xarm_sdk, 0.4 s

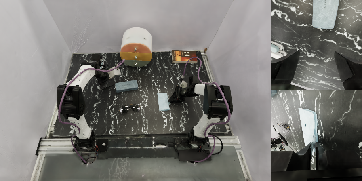R 287 -208 24, 25 69 -69, 0 -71 -71, 8. L 391 224 104, 24 -39 -89, -96 -24 -16, 89. Camera -179 12 948, 51 2 -86, -1 -100 -2
right.set_servo_cartesian([286.8, -208.5, 24.0, -134.1, -9.9, -10.3])
right.set_gripper_position(80)
left.set_servo_cartesian([390.8, 224.1, 103.8, -169.9, -25.2, -80.5])
left.set_gripper_position(850)

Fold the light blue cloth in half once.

right.set_servo_cartesian([287.5, -212.4, 25.7, -134.8, -9.3, -10.6])
right.set_gripper_position(260)
left.set_servo_cartesian([390.8, 224.1, 103.8, -170.0, -25.2, -80.4])
